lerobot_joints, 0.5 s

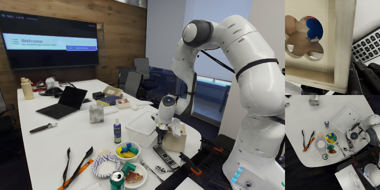R joints -12 44 2 -127 -122 171 72, 450 -24 52, 22 -14 -97, -59 77 -25, 0. Camera -34 567 641, 71 -63 -33, -66 -75 3
{"j1.pos": -11.9, "j2.pos": 43.5, "j3.pos": 2.4, "j4.pos": -127.0, "j5.pos": -122.3, "j6.pos": 171.3, "j7.pos": 72.2, "grip.pos": 0}

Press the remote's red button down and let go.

{"j1.pos": -12.8, "j2.pos": 43.9, "j3.pos": 3.4, "j4.pos": -126.2, "j5.pos": -124.0, "j6.pos": 170.3, "j7.pos": 73.7, "grip.pos": 1}
